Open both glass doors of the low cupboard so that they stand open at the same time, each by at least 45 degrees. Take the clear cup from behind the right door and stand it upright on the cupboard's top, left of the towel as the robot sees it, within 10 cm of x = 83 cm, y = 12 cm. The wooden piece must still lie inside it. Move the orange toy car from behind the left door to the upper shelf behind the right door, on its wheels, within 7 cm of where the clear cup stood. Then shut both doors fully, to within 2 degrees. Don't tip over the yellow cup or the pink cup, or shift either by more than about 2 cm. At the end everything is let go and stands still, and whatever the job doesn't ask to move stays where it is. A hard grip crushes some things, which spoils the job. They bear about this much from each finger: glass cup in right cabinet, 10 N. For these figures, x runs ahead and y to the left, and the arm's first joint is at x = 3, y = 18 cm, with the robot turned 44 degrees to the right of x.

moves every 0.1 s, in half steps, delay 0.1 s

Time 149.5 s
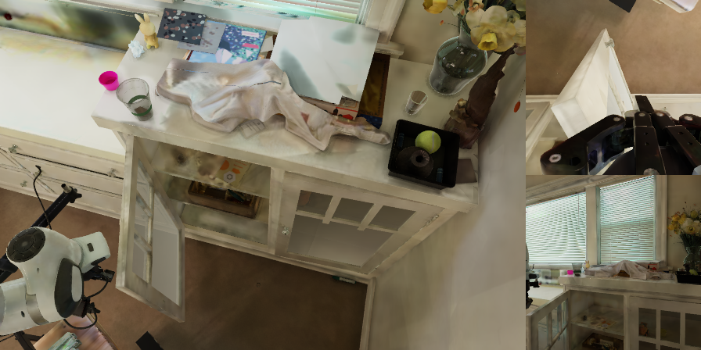C563 R391753299501600503403500524000e403595233

R519500500
R537500503
R566500508504500499500
R586500512506498500500
R573500512506496500500
R578500515510496499500
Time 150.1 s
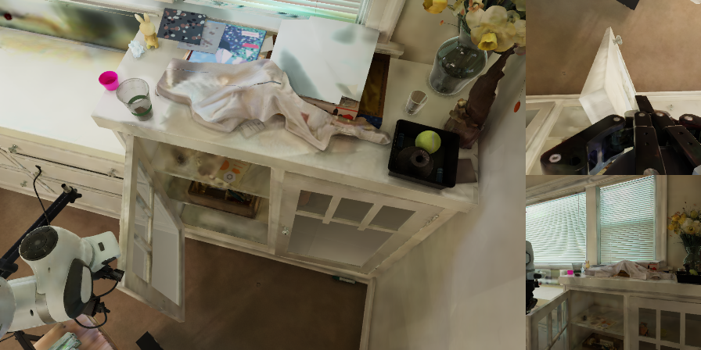C563 R399753299501600503403501526000e405595233

R583502517514496498500
R581504518514494498500
R591506521516492497500
R596508526515490495500
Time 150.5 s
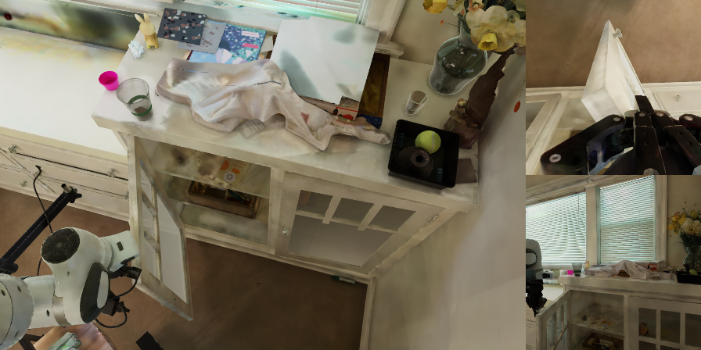C563 R410752302502600507404500527000e407595233

R598512530515492495500
R601516533515490495500
R603518539515490495500
R603520545515488493500
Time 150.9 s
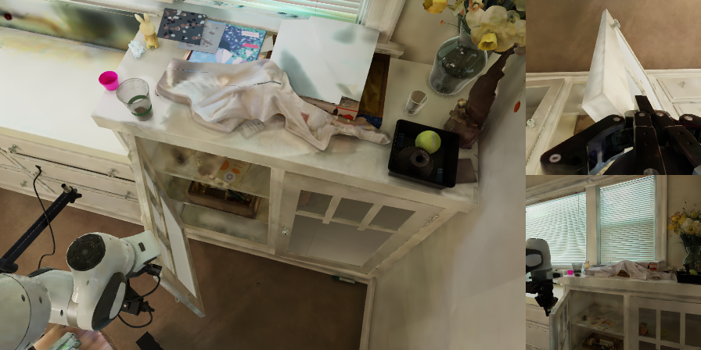C563 R423752305502599514403498525000e410595235

R579520538510490493500
R579522544513490494500
R577522549515490493500
R585522557517488495500
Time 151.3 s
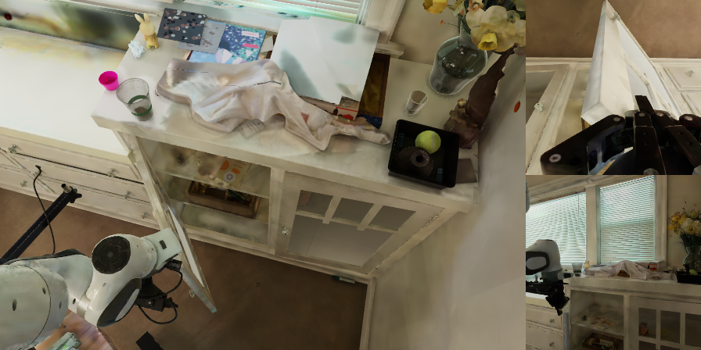C563 R434752309503598520402499522000e413597238

R572524548513490496500
R573526552514492498500
R574524560518490496500
R576524568520490496500
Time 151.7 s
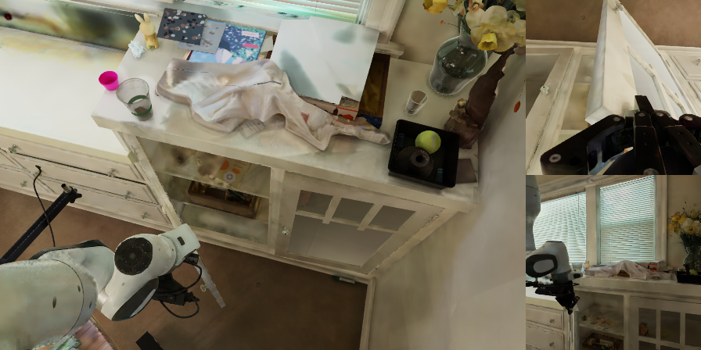C563 R445752315504597526402500518000e421599241

R560524556516490497500
R562524562518490496500
R564524570520490498500
R569524579524490497500
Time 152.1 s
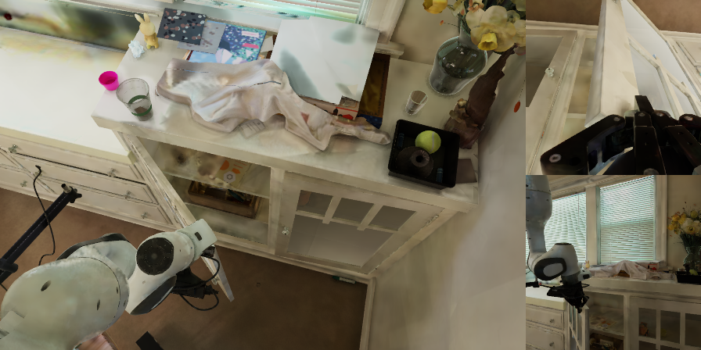C563 R455753321505594532401500515000e431603242

R556524564520492498500
R560526569520492498500
R560526575522492497500
R563524585525492498500
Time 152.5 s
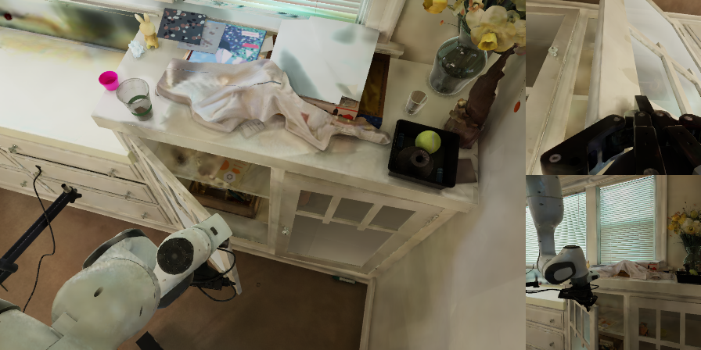C563 R464753329505592540401500513000e441608243

R550524570520494498500
R553528573522494497500
R555528579524494497500
R555528585524494497500
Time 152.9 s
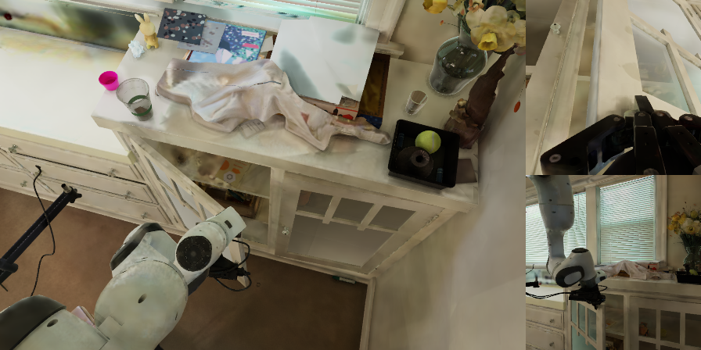C563 R472754338505588547401500511000e450614243

R558530591527496498500
R560532596527498498500
R553532588525498498500e569596520
R552534590524500497500
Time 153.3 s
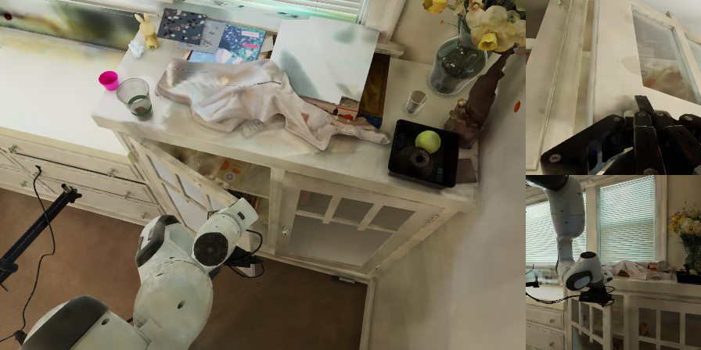C563 R479754349505583556400499509000e458622244

R553534592524502497500
R544536572520504498500
R538538572518506498500
R533538576516506499500
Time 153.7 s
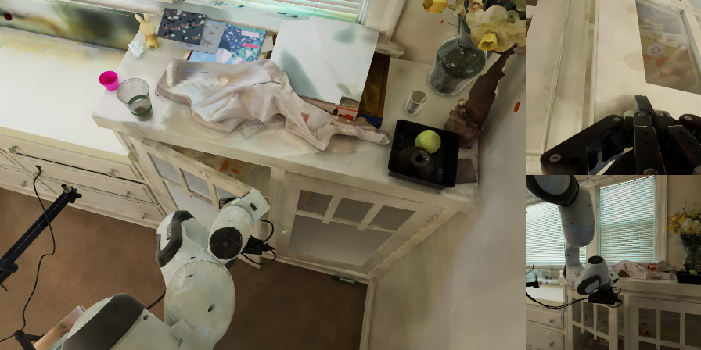C563 R486755360505577563400500509000e464631246

R519534561514504498500
R517534560512504498500
R516534556510504497500
R513534542508502498500
